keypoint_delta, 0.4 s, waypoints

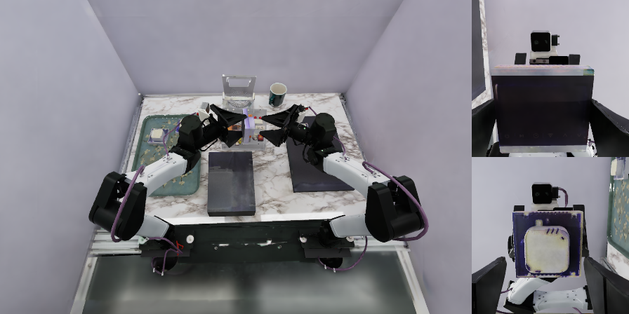R 104 571 450, -84 1 54, 1 100 -1, 76. L 21 573 455, 79 2 61, 0 -100 4, 87. Camera 851, 0 87 49, 100 0 0

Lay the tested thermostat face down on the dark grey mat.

R467503504494503488491494487 L501501502500521498499482500
